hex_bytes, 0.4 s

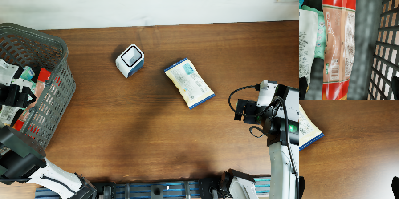R 344 705 246, 10 83 55, 99 -4 -12, 97. L -441 715 288, 14 96 24, 98 -10 -19, 96. Camera 919, 0 93 36, 100 0 0

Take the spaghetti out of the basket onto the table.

8008008008008008000006C4814A8E8266E58D3001
